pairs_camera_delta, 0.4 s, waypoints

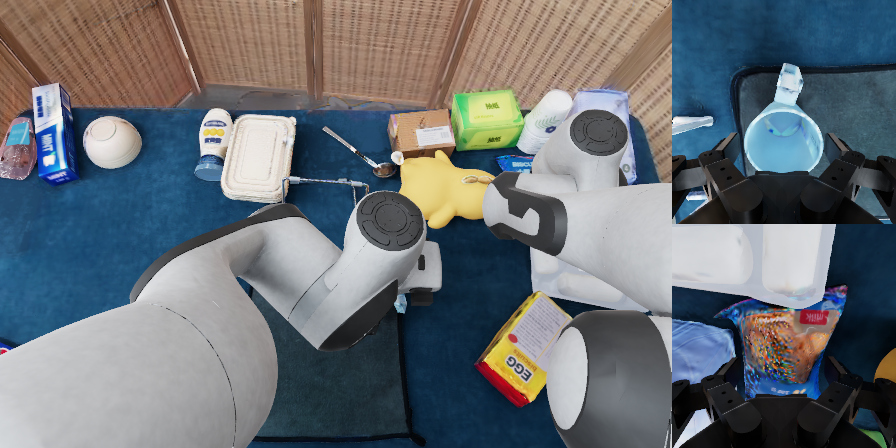R 402 -68 896, 19 16 97, -98 14 17, 85. L 49 117 749, -2 37 93, -2 93 -37, 85. Camera 841, 1 -38 -93

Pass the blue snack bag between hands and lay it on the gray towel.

R: position x=+3 y=+3 z=+20 rotation rx=+0.0 ry=-1.5 rz=+0.8 | L: position x=+1 y=-8 z=-20 rotation rx=-0.4 ry=+0.0 rz=-0.1
